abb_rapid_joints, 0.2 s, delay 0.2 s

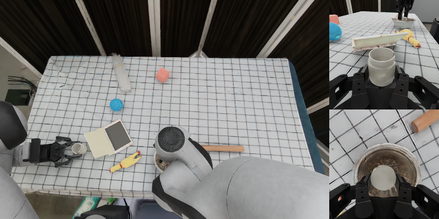R joints -16 5 49 -159 -15 162 35, 312 -22 60, 1 0 -100, -54 -84 0, 43. L joints 15 45 36 -128 -65 82 136, 321 383 24, 23 -92 -33, -97 -24 -1, 45. Camera 204 -8 830, 38 2 -92, 6 -100 1
T_ROB_R: MoveAbsJ [-16.4,5.5,49.3,-158.5,-15.0,161.6,35.1], vmax, fine, tool0;
T_ROB_R: g_MoveTo 43.1;
T_ROB_L: MoveAbsJ [15.5,45.5,35.5,-128.3,-64.7,82.0,135.9], vmax, fine, tool0;
T_ROB_L: g_MoveTo 44.5;

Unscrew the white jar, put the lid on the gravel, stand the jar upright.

T_ROB_R: MoveAbsJ [-11.9,10.8,41.4,-158.0,-26.3,164.3,44.6], vmax, fine, tool0;
T_ROB_R: g_MoveTo 3.4;
T_ROB_L: MoveAbsJ [15.6,45.8,35.3,-127.8,-64.7,81.6,136.0], vmax, fine, tool0;
T_ROB_L: g_MoveTo 4.6;
